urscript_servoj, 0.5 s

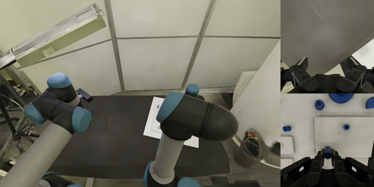R joints -210 -74 119 -134 -90 -12, 495 -383 63, 0 0 -100, -31 -95 0, 15. L joints -204 -117 115 -90 -90 17, 331 247 320, 2 -2 -100, -66 -75 0, 85. Camera -113 -48 970, 69 -2 -72, -5 -100 -2
servoj([-3.6673, -1.2999, 2.0691, -2.3364, -1.5775, -0.2056]) # right
rq_move(211) # right
servoj([-3.5615, -2.0448, 2.0098, -1.5622, -1.5786, 0.3049]) # left
rq_move(0) # left

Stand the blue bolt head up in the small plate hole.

servoj([-3.6610, -1.3400, 2.0551, -2.2850, -1.5788, -0.1996]) # right
rq_move(254) # right
